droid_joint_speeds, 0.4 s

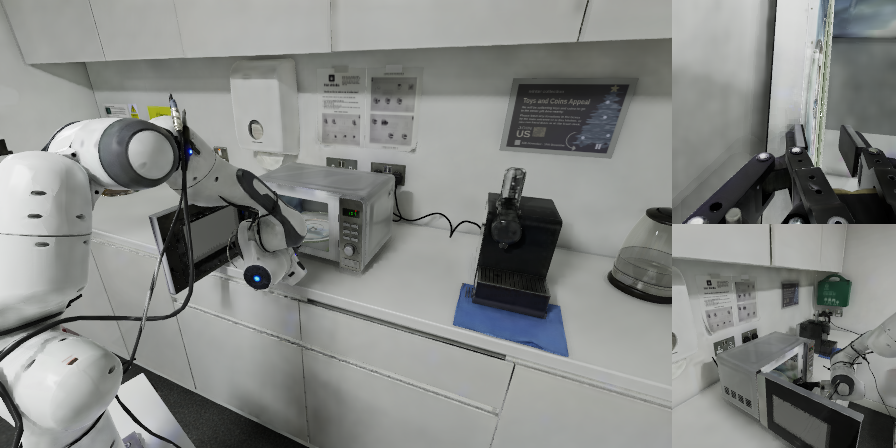R joints 24 23 -10 -122 156 134 -72, 688 230 57, 83 52 -22, 19 12 97, 31. Camera 38 -539 580, 67 61 -42, 67 -74 -1

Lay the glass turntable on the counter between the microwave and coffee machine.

[0.01, 0.00, -0.01, 0.00, 0.00, 0.00, 0.00, 0.64]
